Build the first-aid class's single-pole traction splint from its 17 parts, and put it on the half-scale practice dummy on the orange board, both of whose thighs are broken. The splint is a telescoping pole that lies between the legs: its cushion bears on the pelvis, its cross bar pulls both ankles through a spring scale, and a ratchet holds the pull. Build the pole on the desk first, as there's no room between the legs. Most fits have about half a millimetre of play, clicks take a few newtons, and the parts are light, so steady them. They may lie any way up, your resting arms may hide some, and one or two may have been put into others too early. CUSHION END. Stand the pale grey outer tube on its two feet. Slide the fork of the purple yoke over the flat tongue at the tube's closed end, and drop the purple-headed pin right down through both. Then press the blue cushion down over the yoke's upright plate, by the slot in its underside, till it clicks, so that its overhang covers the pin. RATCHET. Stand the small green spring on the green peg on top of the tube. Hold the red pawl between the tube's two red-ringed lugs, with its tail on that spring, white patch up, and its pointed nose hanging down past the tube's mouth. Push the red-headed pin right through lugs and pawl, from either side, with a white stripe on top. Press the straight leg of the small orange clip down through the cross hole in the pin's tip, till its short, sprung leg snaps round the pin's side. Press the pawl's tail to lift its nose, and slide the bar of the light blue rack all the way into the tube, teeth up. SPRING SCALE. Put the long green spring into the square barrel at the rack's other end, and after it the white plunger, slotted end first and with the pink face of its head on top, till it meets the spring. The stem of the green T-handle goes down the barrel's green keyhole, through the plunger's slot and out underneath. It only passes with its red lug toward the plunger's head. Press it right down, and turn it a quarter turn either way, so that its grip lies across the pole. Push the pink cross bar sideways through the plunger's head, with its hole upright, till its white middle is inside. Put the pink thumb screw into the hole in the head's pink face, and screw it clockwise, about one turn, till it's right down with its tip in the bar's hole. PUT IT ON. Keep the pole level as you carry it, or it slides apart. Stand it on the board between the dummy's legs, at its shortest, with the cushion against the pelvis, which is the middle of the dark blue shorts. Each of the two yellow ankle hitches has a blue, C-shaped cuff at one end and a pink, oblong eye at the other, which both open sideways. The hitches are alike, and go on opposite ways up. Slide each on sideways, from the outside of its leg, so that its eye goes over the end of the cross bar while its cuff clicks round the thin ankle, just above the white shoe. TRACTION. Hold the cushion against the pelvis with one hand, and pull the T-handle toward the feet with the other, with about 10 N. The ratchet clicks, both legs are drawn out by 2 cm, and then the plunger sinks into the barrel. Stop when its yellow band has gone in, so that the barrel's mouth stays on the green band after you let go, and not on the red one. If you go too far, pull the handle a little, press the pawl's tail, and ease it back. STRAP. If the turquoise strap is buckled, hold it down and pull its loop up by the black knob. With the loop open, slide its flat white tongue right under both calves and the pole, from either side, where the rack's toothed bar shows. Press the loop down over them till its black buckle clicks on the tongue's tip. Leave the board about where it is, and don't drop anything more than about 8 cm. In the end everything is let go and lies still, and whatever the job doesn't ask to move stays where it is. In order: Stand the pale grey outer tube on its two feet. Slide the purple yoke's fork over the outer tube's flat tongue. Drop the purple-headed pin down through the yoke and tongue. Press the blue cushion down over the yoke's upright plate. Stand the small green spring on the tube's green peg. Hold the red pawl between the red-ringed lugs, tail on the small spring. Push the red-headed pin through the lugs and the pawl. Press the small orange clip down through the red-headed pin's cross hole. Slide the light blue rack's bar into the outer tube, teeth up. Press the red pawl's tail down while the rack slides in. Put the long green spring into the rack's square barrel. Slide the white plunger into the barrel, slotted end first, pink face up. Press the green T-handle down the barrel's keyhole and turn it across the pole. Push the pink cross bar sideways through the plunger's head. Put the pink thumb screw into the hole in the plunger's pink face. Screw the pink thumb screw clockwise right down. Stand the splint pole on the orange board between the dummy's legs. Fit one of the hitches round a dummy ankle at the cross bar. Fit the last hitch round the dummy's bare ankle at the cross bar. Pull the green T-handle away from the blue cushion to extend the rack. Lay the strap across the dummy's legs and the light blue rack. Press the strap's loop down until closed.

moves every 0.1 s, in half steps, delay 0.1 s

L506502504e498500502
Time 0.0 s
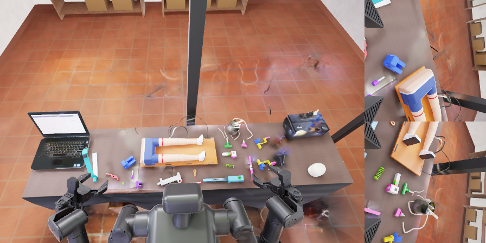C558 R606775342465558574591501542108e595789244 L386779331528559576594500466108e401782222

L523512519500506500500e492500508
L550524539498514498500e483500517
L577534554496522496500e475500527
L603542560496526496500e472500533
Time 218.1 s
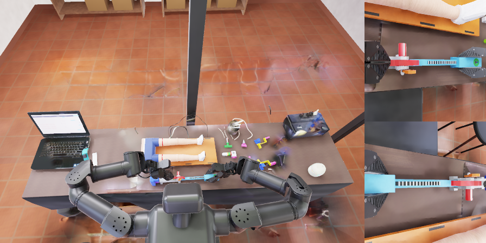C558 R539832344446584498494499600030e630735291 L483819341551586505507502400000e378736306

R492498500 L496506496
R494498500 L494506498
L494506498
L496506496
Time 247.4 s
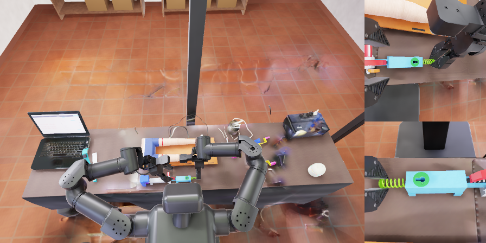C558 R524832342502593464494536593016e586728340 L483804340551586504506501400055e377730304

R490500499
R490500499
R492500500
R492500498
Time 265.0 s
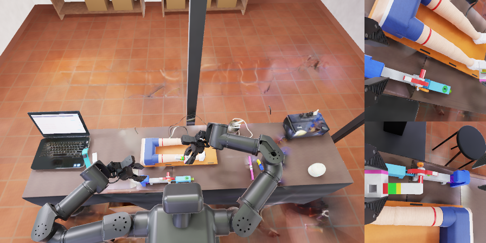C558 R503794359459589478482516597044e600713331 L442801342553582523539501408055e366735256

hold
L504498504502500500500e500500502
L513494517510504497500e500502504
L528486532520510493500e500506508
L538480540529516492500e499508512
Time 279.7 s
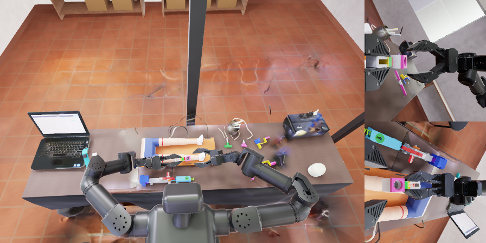C558 R512784359419555519488453587056e630731290 L499790360598503518514548413018e388743316

R486504495e498504508
R496502500
hold
hold
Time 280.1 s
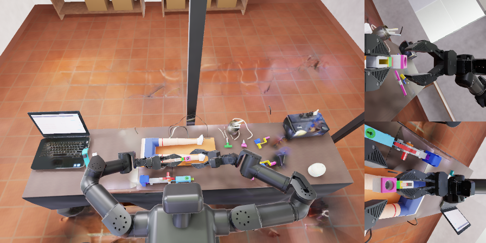C558 R511784358417553518489452587056e630732291 L499790360598503518514548413018e388743316

hold
R492504504500500500485
R488506507498500498485
R486508505498500498488
R486504503500500500495
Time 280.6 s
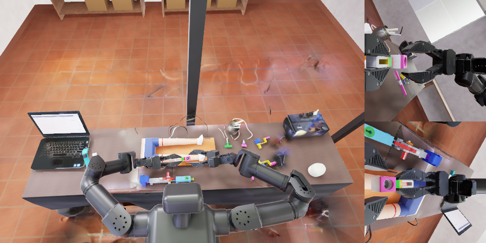C558 R509785359418554518488453587043e629732293 L499790360598503518514548413018e388743316

R488506501
R490510501
R492510502
R492508502
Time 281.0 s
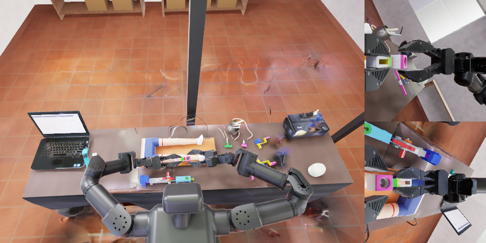C558 R506786360417553518489452587042e628732296 L499790360598503518514548413018e388743316

R492508500
R494508500
R494508500
R494508502
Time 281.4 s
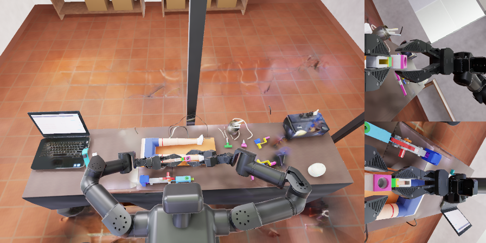C558 R505787360417553518489452587042e628732297 L499790360598503518514548413018e388743316

R494508500
R496506500
R496506500
R496506500
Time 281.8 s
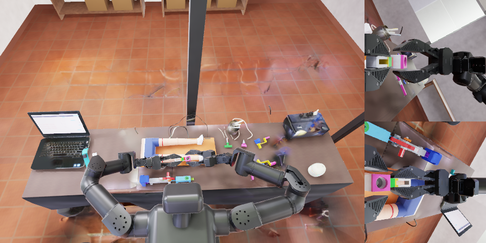C558 R504787360417553518489452587042e627732299 L499790360598503518514548413018e388743316

R496506500
R498506500
R498506500
R498506500
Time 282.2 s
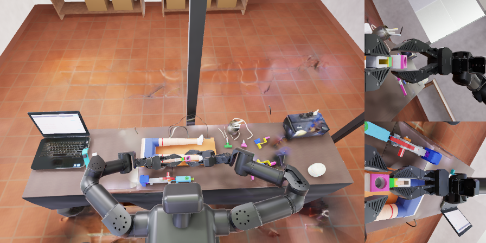C558 R503788360417553518489452587042e627732299 L499790360598503518514548413018e388743316

R496506500
R496506500
R496506500
R498506500
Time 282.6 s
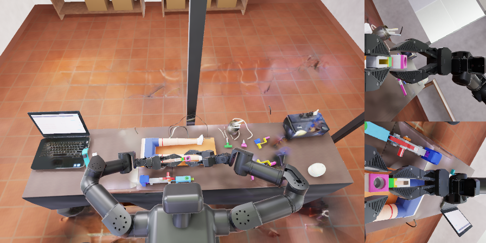C558 R503788360417553518489452587042e627732300 L499790360598503518514548413018e388743316

R498506500
R498504500500500500484
R500504500500500500484
R500504500498500498488
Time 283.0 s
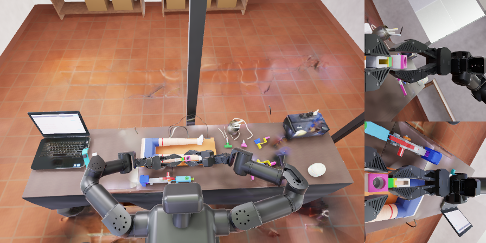C558 R502789360417553519489452587031e626732301 L499790360598503518514548413018e388743316

R500502498498500498495
hold
hold
hold
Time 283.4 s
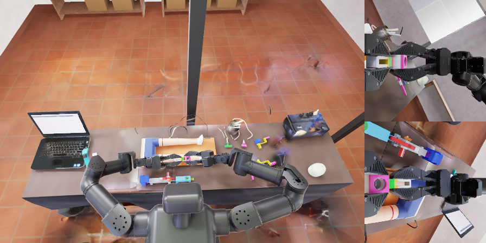C558 R502789360418554518488453587028e626732301 L499790361598503518514548413018e388743316

R500498500500500500489
R500498500500500500489
R500500500500500500490
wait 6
L502500500500500500514
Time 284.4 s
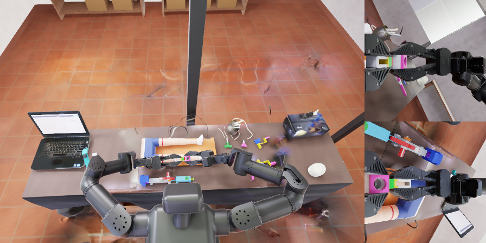C558 R502789360418554518488453587028e626732301 L499790361598503518514548413018e388743316

L502500500500500500514
L500500500500500500512
L500500500500500500505
hold
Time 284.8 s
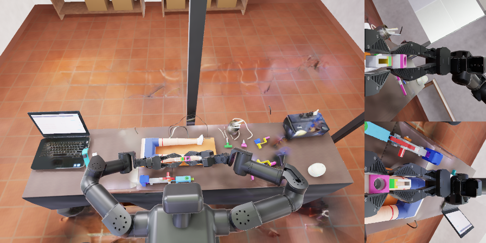C558 R502789360418554518488453587028e626732301 L499790360598503518514548413030e388743316

hold
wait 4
L488498499
L476496497
L474494497
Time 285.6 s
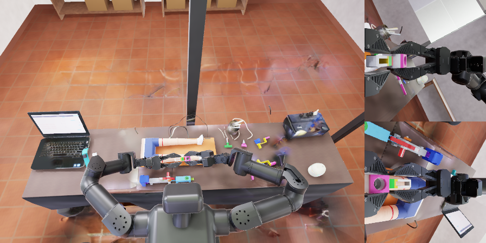C558 R502789360418554518488453587028e626732301 L497790360598503518514548413030e387743315

L474494497
L474494495
L474496497
L478496497
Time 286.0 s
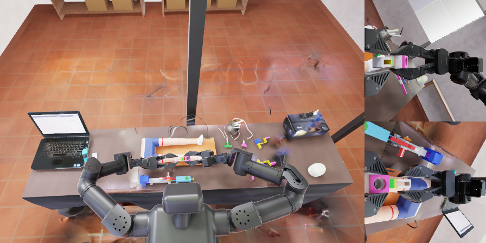C558 R502789360418554518488453587028e626732301 L492789359598503518514548413030e384742312

L480494499
L480494499
L484496499
L476476497500500500525
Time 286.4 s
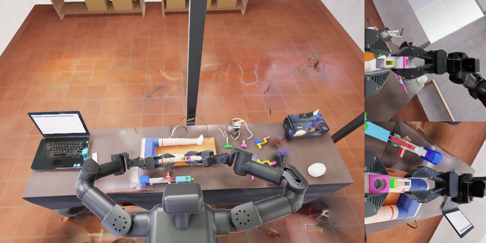C558 R502789360418554518488453587028e626732301 L489788359598503518514548413030e382741309

L464454494500500500525
L474464497500498500519
L492488500500498500507
hold
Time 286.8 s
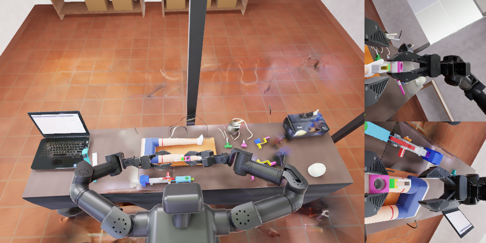C558 R502789360418554518488453587028e626732301 L484782358598503518514548413054e379738306

hold
hold
R514502503498504500490e505502490
R549512511488514497490e516504463
R603528514476526495490e526502427
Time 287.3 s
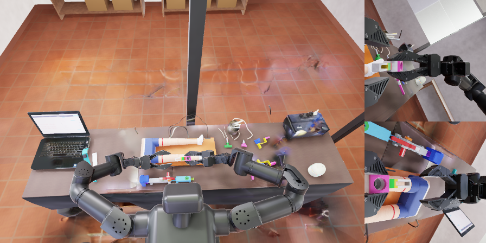C558 R506790361419555520491456589028e628732296 L484782358598503518514547413054e379738306

R652540510466536490490e532492396
R689548494461542484490e529472377
R704542471459542480490e519448373
R701532447459540476490e504426382
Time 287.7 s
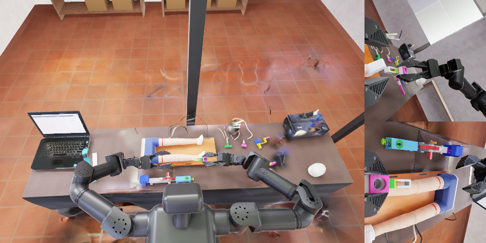C558 R541799360431569523514481597028e632727277 L484782358598503518514547413054e379738306

R676518436463532476490e493418403
R634506437471524478490e486426431
R582500458483514485490e488448459
R531498480492504494490e495478486
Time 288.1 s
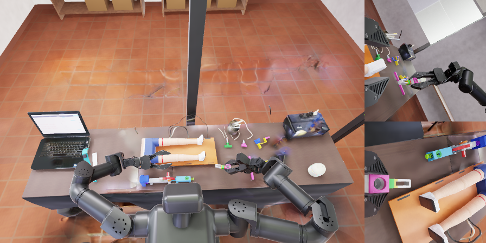C558 R569801350446582519530497595028e632715261 L484782358598503518515547413054e379738306

R504500492
hold
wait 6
L508508500498500506500e498496498
L522526499491498516500e494488492
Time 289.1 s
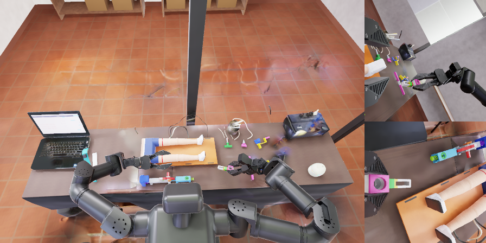C558 R570801349447583518530498595028e631713260 L484784358598506519514547413054e378737305

L534532492487498521500e491482487
L529522488489498517500e493482490
L517504491496500508500e496490494
L506498494
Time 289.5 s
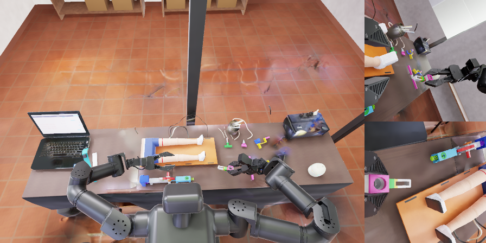C558 R570801349447583518530498595028e631713260 L489789358596519520510542410054e377735304

L502498496
L502498496
L502498496
L502498496
hold
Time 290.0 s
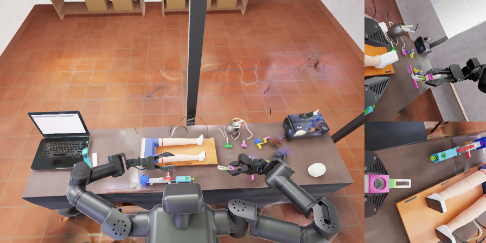C558 R570801349447583518530498595028e631713260 L489789357596519520510542410054e377735304

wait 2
L502500502498500500500e502500502
L507504510496498504500e504498506
L517512519494494508500e507494510
L527514523491492510500e509490517
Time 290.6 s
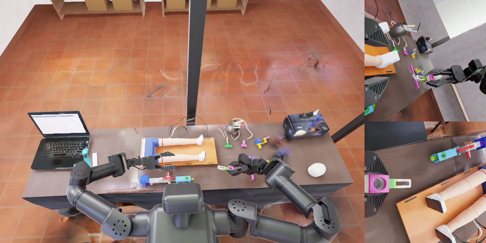C558 R570801349447583518530498595028e631713260 L490790359595522521511540409054e378734305

L533520526487490513500e513486521
L535528524485490517500e515484523
L535534516483492521500e517480525
L534540506481492525500e519478525
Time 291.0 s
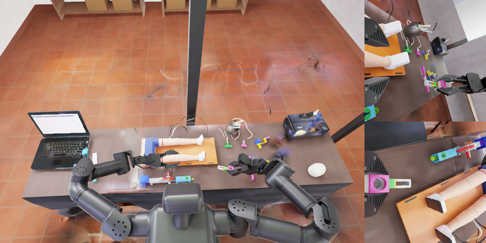C558 R570801349447583518530498595028e631713260 L497797364590536525514530406054e380731309

L528544494478492527500e521476525
L521550479478494529500e523476525
L514554465478498533500e523474525
L505554452480500535500e523474523
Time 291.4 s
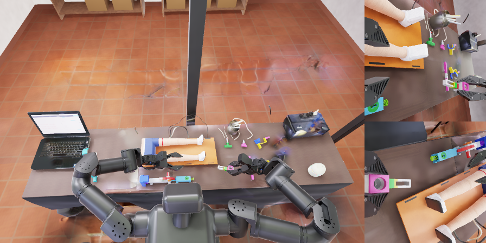C558 R570801349447583518530498595028e631713260 L500809360578559521514516402054e385727314

L495548446482502535500e523474521
L485546439482502533500e521476519
L477540441484504531500e521478515
L473534442486506529500e517480513
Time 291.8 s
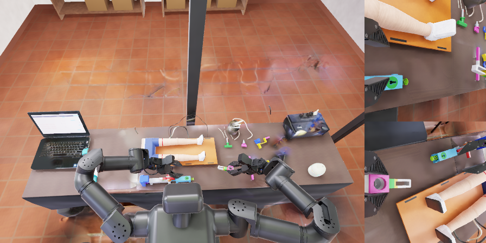C558 R570801349447583518530498595028e631713260 L497820348561579510510505401054e389722317

L475524453491504524500e515482511
L480516465495504518500e512486507
L485510479497504512500e508492504
L494502494e504496502
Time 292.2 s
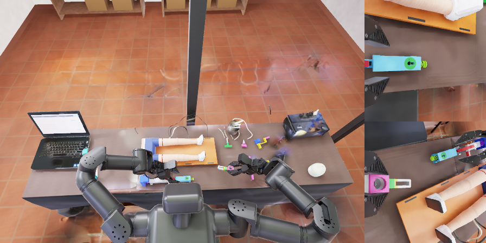C558 R570801349447583518530498595028e631713260 L492824340550587504506501400054e391720319

hold
hold
hold
hold
L504508498500500500487
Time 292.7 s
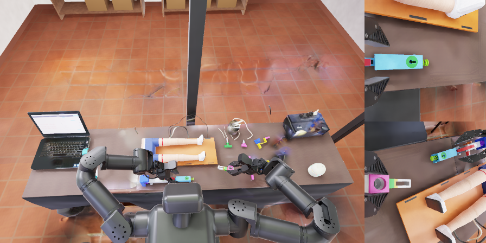C558 R570801349447583518530498595028e631713260 L492824340550587504506501400054e392720319

L506516498500498500487
L508518500500498500490
L508516502
L508514502
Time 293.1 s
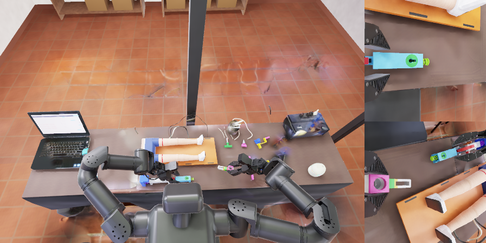C558 R570801349447583518530498595028e631713260 L493827340549587504506501400043e393721321

L508512504
L508512504
L508510504
L506510502
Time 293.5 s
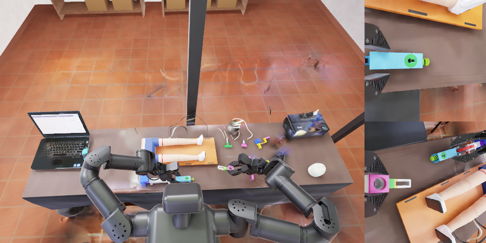C558 R570801349447583518530498595028e631713260 L495829340549587504506501400042e394722322

L506508504
L506508504
L506508504
L506506504
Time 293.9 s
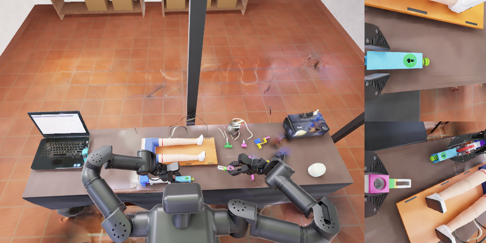C558 R570801349447583518530498595028e631713260 L496831340549587504506501400042e396724323

L504506504
L504506504
L504506502
L504506502
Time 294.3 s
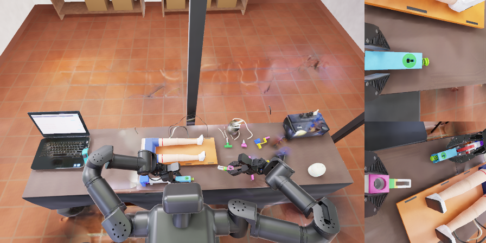C558 R570801349447583518530498595028e631713260 L496832340549587504506501400042e396724324

L504504504
L504502504
L504504504
L504504504
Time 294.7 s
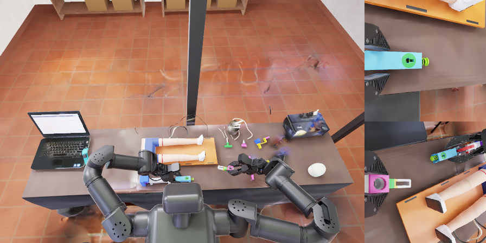C558 R570801349447583518530498595028e631713260 L497832340549587504506501400042e397725324

L504506504
L504506504
L502504502
L502502504
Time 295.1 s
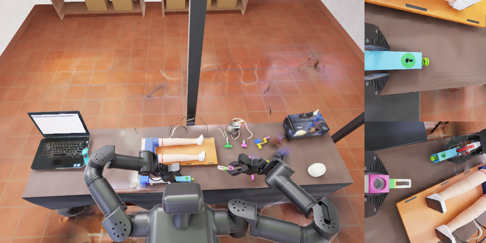C558 R570801349447583518530498595028e631713260 L497833340549587504506501400042e397725325

L504502504
L504502504500500500486
L502502502500500500486
L500500502500500498489
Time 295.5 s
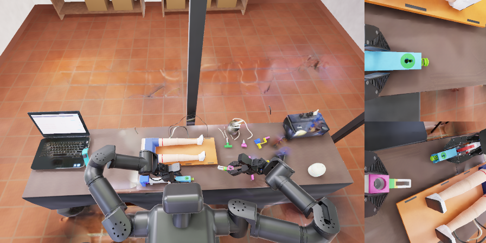C558 R570801349447583518530498595028e631713260 L498834340549587504506501400033e398726325

hold
hold
hold
hold
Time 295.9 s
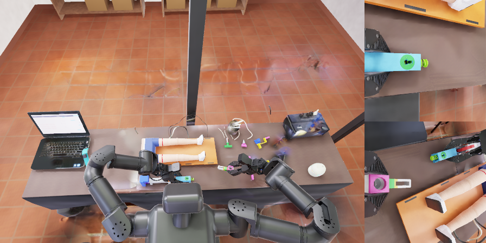C558 R570801349447583518530498595028e631713260 L498833340550587504506501400030e397726325

L500502500500500500489
L500502500500500500489
L500502500500500500490
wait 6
R492508504500498504490e502508508
R467528512501492510490e508528529
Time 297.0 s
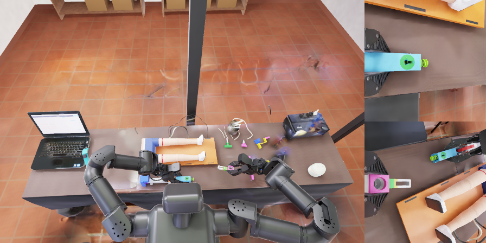C558 R569801349446582518530498596028e632716262 L498833340550586504506501400030e397726325

R437554517503484518490e513554555
R407576509505478524490e510572577
R390592494503472524490e503580590
R383598472499468522490e495580596
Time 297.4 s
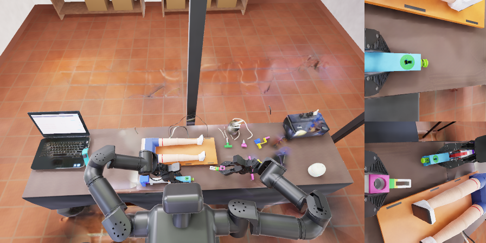C558 R553814351432573512515498599028e632726274 L498833340550586504506501400030e397726325

R392588460499466518490e485570591
R414572455497470514490e482554573
R448548465498482508490e485534547
R479524483498494502490e493512520
